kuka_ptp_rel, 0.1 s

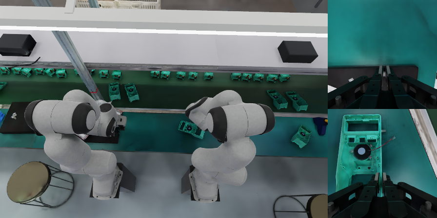R joints -23 2 30 -166 47 170 -151, 334 -292 52, 7 15 -99, 91 -41 0, 5. L joints -1 0 -4 -175 1 172 39, 273 281 33, -6 0 -100, -100 0 6, 5. Camera -164 -49 1202, 48 1 -88, 3 -100 1

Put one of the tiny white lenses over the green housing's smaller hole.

R: GRIP(0.2)
L: PTP_REL {A1 -0.70, A2 -2.77, A3 -0.35, A4 0.24, A5 -1.01, A6 -3.02, A7 -0.02}
L: GRIP(0.0)
